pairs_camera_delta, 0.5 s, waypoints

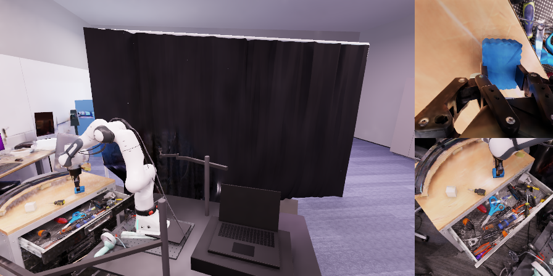R -954 374 1469, 0 97 24, 52 21 -83, 36. Camera 755, 0 -97 -24

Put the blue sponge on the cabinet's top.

position x=-1 y=+11 z=+3 rotation rx=+0.1 ry=+1.0 rz=-0.2 grip=-36
